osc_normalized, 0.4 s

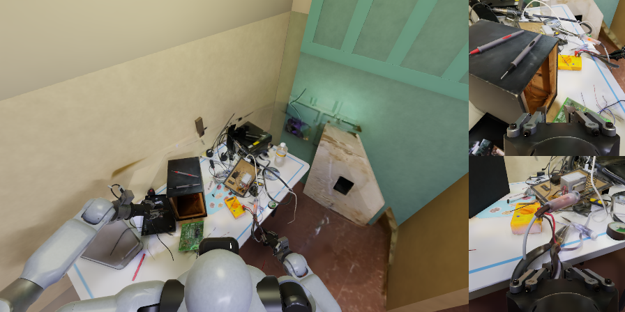R 399 -210 23, 81 35 -47, 40 -92 -1, 16. L 399 269 269, 41 -58 -71, -82 -58 0, 28. Camera -116 -17 1161, 69 -4 -72, -4 -100 2

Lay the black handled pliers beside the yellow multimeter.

[-0.267, 0.324, 0.191, -0.002, 0.000, 0.188, 1.00, 0.000, 0.000, 0.000, 0.000, 0.000, 0.000, 0.37]
